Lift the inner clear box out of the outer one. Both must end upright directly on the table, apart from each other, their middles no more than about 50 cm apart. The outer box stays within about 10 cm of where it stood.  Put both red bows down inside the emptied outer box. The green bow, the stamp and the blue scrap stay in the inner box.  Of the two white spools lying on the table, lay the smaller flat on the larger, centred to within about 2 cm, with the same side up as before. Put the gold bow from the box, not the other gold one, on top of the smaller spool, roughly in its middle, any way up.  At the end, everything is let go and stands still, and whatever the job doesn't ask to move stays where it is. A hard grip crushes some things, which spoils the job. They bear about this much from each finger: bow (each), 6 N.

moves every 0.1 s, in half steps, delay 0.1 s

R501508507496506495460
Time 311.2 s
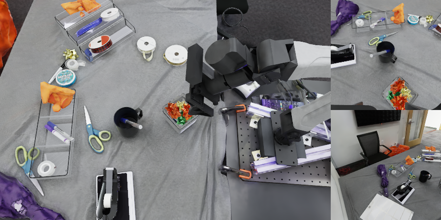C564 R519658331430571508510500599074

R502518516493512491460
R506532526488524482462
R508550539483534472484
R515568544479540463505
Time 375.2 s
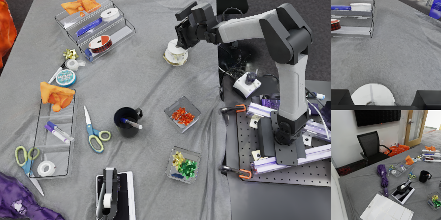C564 R517704428443561555570500571033

R492484506505498503500
R495498504
R500502503
R500504503
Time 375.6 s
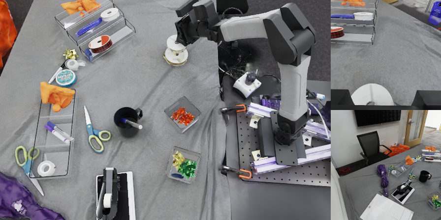C564 R516700428441558557569500572033

R500502503
R500502503
R498504501
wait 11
R500516503
R500530503
R501542502
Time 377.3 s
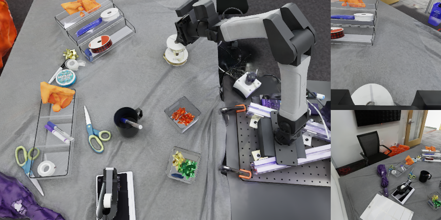C564 R516700429441557557569499572033

R504548499
R506544498
R509540495
R511540491
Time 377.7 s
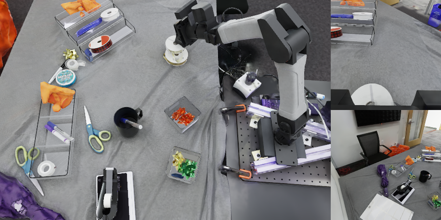C564 R514704430441556558569499572033

R513538490
R513542487495500497500
R514546486495500497500
R514550486493500495500
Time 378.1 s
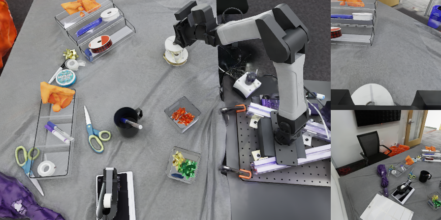C564 R514705431440555558569499572033

R514550486492500496500
R514544486493500495500
R514536486495500497500
R514530486495500497500
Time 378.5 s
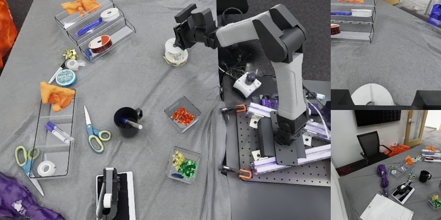C564 R514708431440555558569499572033

R513528487495500497500
R514530486493500495500
R514530486493500495500
R513528487493500495500
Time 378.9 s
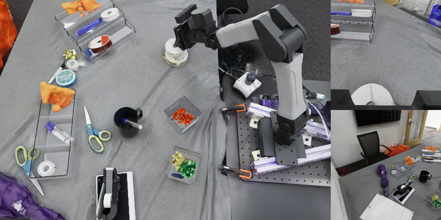C564 R515709430440555558569499572033

R508520491
R503510495
hold
hold
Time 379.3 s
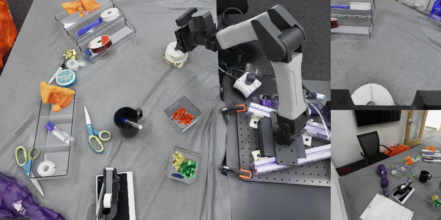C564 R516712429441557557569499572033

hold
R500500497498500501514
R500500497498500501512
R500500497498500501507
hold
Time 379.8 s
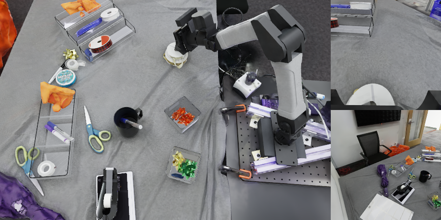C564 R516712429441558557569499572045

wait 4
R498474504504500502500
R495450507508500507500
R492420503513500510500
R489392499520498512500
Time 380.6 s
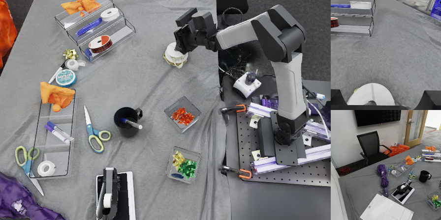C564 R516712429441558557569500572044

R485390471523484510500
R480402447525470503500
R476430422525460496500
R473450409524454491500
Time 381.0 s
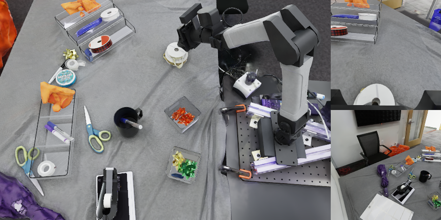C564 R518702425437553557565496576044

R471460421521460494500
R472458423522460495500
R475454423525460496500
R476454432523464497500
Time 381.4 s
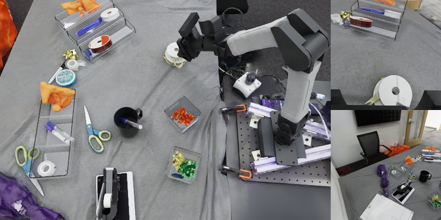C564 R517702411430555546549490586044

R474452426523462497500
R473454422523460494500
R480460427521464494500
R482464420519462492487
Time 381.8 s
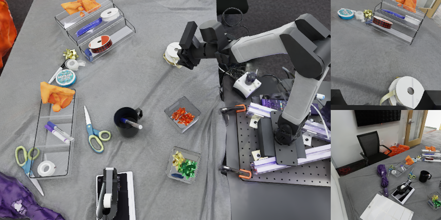C564 R515699400425554538533481593044

R487472413518460491487
R493480421514466489500
R491480415514462489505
R492480409516462488500
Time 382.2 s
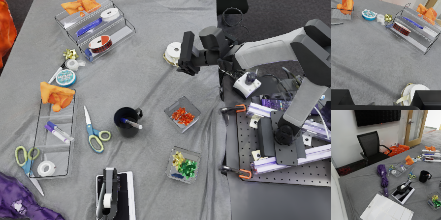C564 R514697390421554528516474595031

R495482417514466489500
R496484411516464488500
R497484410514462486500
R501488420513466487500
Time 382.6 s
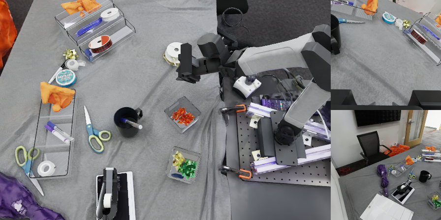C564 R513695378420557518498468595029

R500486416514464486500
R500488410514462486500
R502490419513466487500
R504490415514464486500
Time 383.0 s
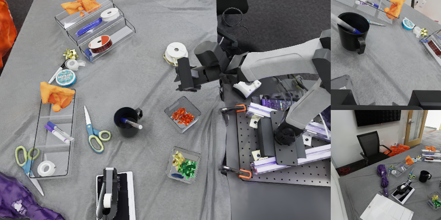C564 R512694366421561507480463591029

R507490413516464485500
R507490423514468486500
R506488418516466488500
R506486421517466486500
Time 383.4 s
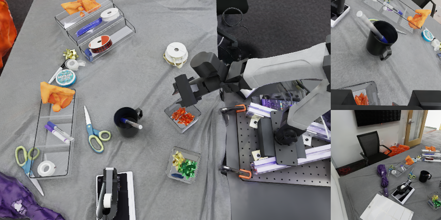C564 R511694353424565495461461584029

R506484434517472489500
R501478428517468489500
R498470427521468491500
R494466438519472495500
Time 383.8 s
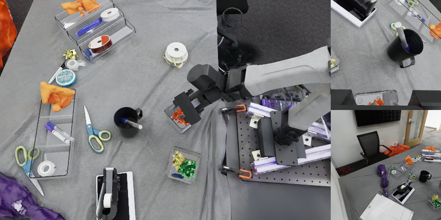C564 R513696342431571486445462574029

R489462432519468495500
R491462431521468494500
R491464441519472495500
R492470432518470493500
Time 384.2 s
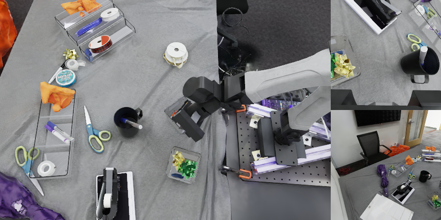C564 R512694330437575479431460561029

R498480433520468489500
R498484440518472491500
R500486442517472489500
R501490453517478489500
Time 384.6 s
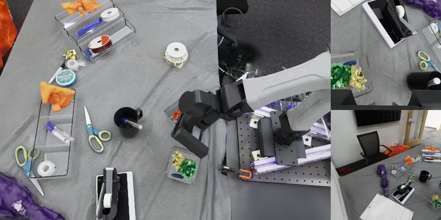C564 R511691319444578473421459546029

R498488458515480490500
R497488464515482493500
R499488470513484494500
R499488483510490497500
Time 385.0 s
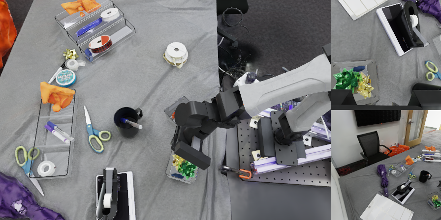C564 R511691312450582470415461536029

R498488484512490498500
R496486485510490500500
R494484479510490500500
R493484478510490500500
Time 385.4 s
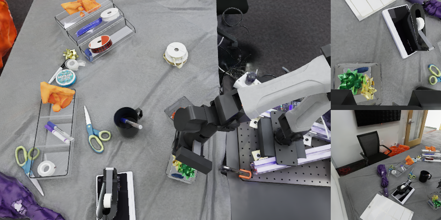C564 R511691310453583470413463532029

R493484478510490500500
R492484483510490500500
R494486489507494499500
R493486495507496499500
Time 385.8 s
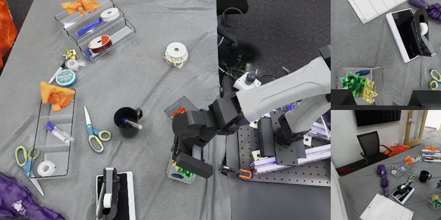C564 R511691307455584469412463528029

R495486497507496502500
R495486497507496502500
R493486495507496502500
R495486497504498502500
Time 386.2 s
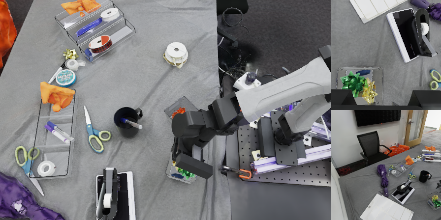C564 R511691307456584470411463527029

R496490498
hold
hold
hold
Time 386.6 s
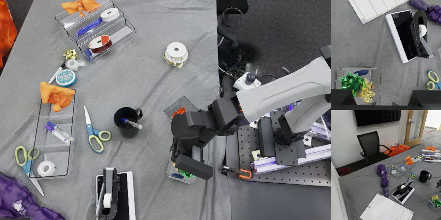C564 R510689307455585471411462526029

hold
hold
R499518496502498496500
R499536493503498490500
R501548494504498486500
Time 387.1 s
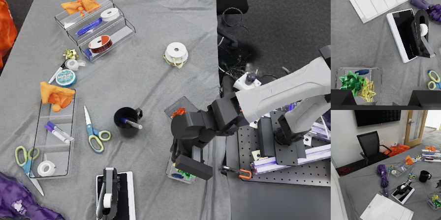C564 R510691307457585471411463525029

R502550496503498485500
R502542499503500488500
R503534500503500490500
R503532500501500492500
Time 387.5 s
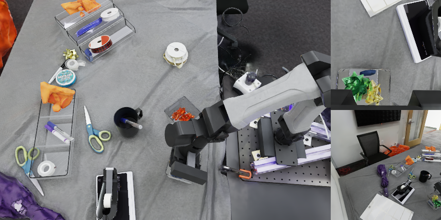C564 R511699306465590473407471524029

R506532501501500492500
R506532501501500492500
R506530501501500492500
R504528502501500492500
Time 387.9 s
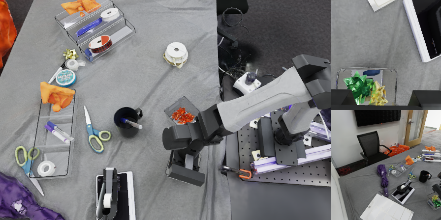C564 R512704307470592474406475524029

R502528503502500493500
R501518502
R502520503501502494500
R505526503501502494500
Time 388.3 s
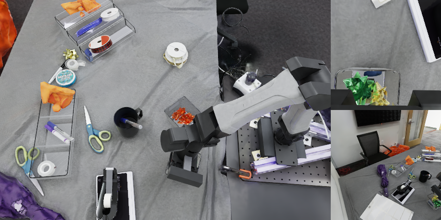C564 R512706307472592475405478523029

R508530504501502492500
R509534505501502492500
R511540507501502489500
R511544507501502489500
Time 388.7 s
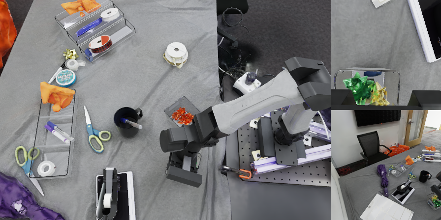C564 R512706307472593475405478523029

R511544507501502489500
R512544506501502492500
R512544506501502492500
R512542506501502492500
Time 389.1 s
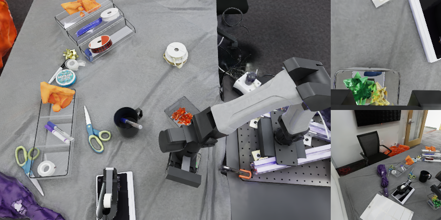C564 R512706307474593475405479523029

R512542506501502492500
R512542506501502492500
R512542506501502492500
R512542506501502492500
R511526504500502497500
R510508503498500501500
R510496503498500507500
R511482501497500510500
R511480501496500511515
R509478498496500511515
R503480498496500511507
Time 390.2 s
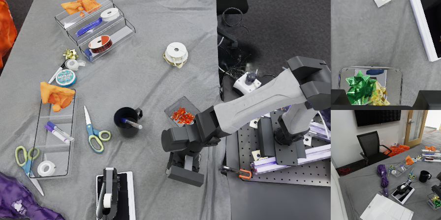C564 R514705307473593475405479523042

R500484497497500510500
R499488498497500510500
R499488498497500510500
R499488498496500508500
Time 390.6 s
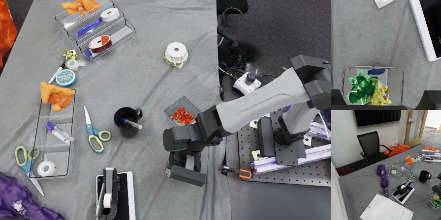C564 R514704307473593475405478523044

R498486497497500510500
R496486498496500508500
R494492499498500507500
R496498498
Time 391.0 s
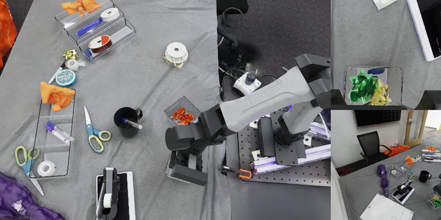C564 R514703307470592474406475523044

hold
hold
hold
hold
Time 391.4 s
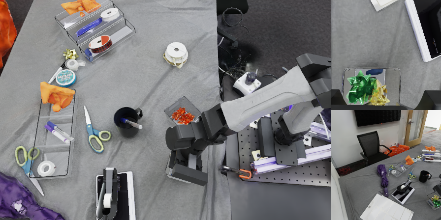C564 R514703307468591474406474523044

R503502500500500497509
R506504498500500497509
R506506498
R508508497
R506514498501500494500
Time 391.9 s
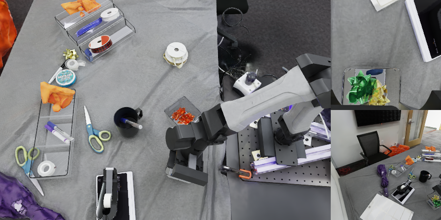C564 R514703307468591474406474523053

R504516499502500493500
R502520499502500493500
R503526500503500490500
R503532500503500490500
R501536502503500488500
R500528500503500490500
